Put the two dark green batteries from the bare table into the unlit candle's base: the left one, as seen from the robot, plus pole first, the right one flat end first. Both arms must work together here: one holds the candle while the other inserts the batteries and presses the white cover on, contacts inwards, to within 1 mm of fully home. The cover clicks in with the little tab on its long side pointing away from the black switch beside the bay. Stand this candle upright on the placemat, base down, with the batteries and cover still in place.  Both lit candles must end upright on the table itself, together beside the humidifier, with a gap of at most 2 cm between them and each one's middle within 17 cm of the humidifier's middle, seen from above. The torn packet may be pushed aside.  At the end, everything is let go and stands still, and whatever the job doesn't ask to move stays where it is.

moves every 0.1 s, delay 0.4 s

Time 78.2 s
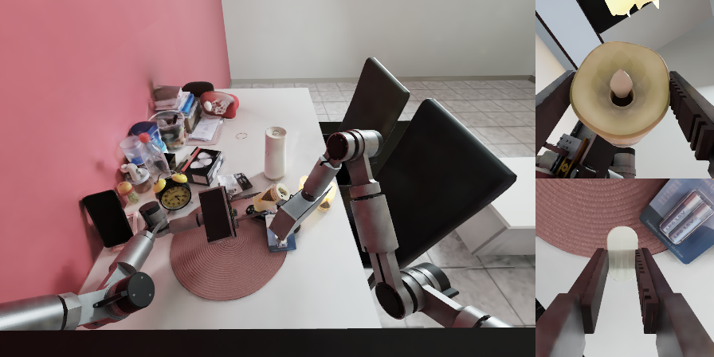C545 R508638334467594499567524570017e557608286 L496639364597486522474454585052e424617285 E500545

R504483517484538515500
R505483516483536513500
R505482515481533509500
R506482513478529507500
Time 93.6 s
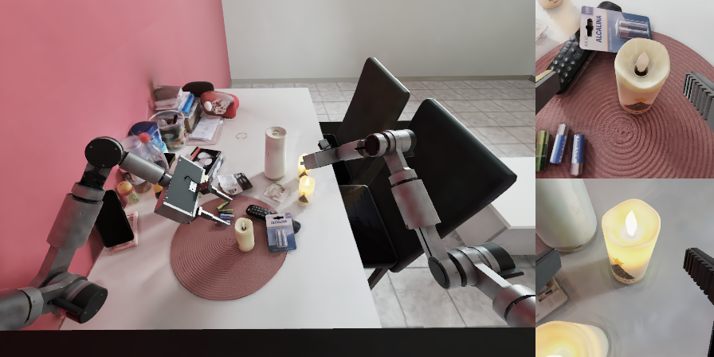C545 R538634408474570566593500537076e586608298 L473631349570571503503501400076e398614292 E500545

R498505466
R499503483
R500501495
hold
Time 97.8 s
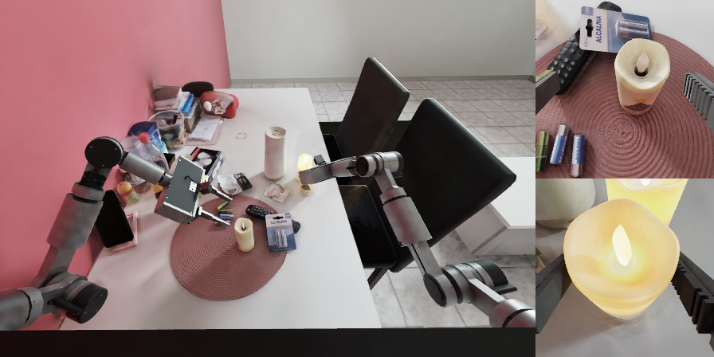C545 R537648406474570566593500537052e584614292 L473631349570571503503501400076e398614292 E500545

R500500500500500500521
R500499500500500500508
hold
hold
hold
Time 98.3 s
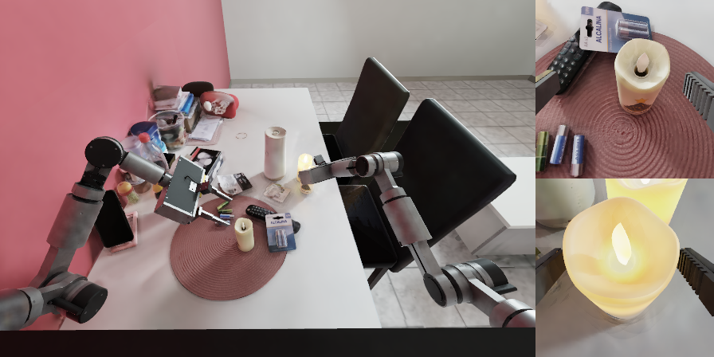C545 R537648406474570566593500537072e584614292 L473631349570571503503501400076e398614292 E500545

R502494495
R504488490
R506481484
R508476480
R510474475
R512474471
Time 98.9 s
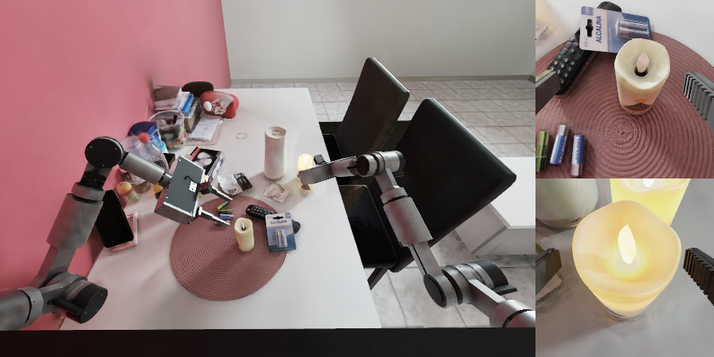C545 R536647405474570566593499537076e584614292 L473631349570571503503501400076e398614292 E500545

R526482475
R539489480
R539496488
R532499493
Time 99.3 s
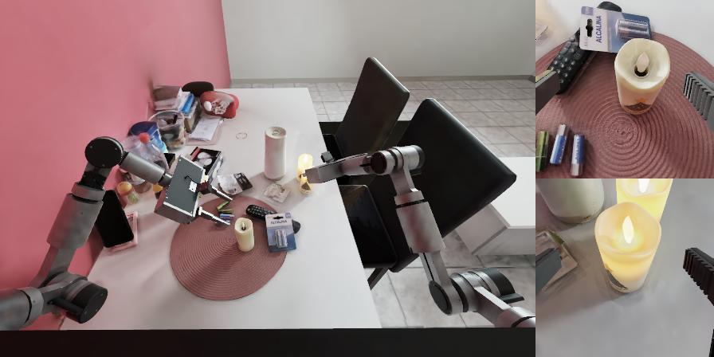C545 R540636395474570566593500537076e588617289 L473631349570571503503501400076e398614292 E500545

R517500497
R505500499
hold
hold
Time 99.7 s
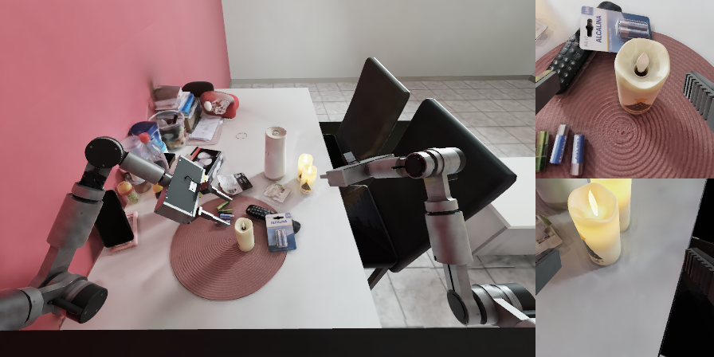C545 R552632388474570566593500537076e595620285 L473631349570571503503501400076e398614292 E500545

hold
hold
hold
hold
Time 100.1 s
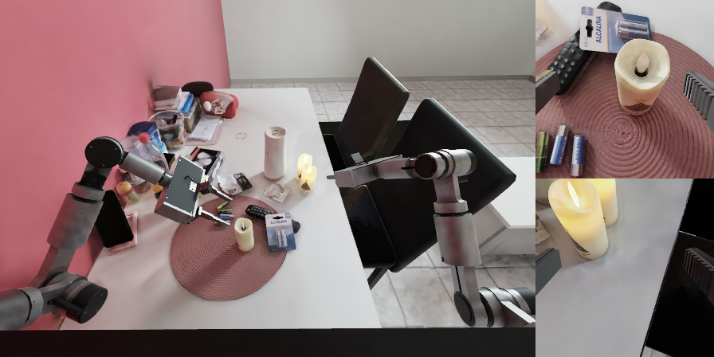C545 R558632388474570566593500536076e598620285 L473631349570571503503501400076e398614292 E500545

hold
hold
hold
hold
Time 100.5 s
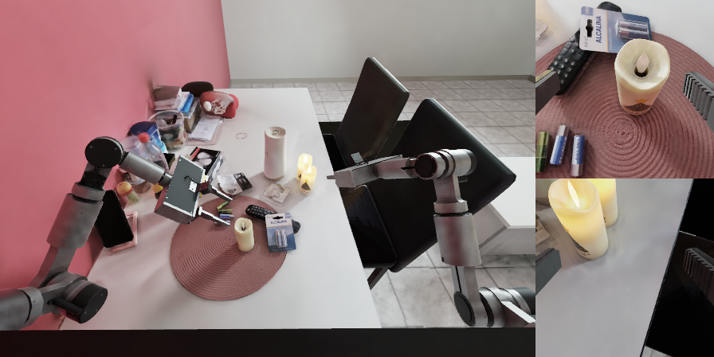C545 R558632388474570566593500536076e598621285 L473631349570571503503501400076e398614292 E500545

hold
hold
hold
hold
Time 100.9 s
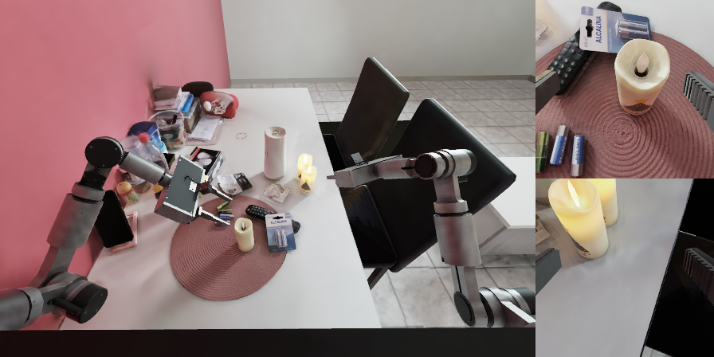C545 R558632388474570566593500536076e598621285 L473631349570571503503501400076e398614292 E500545

done
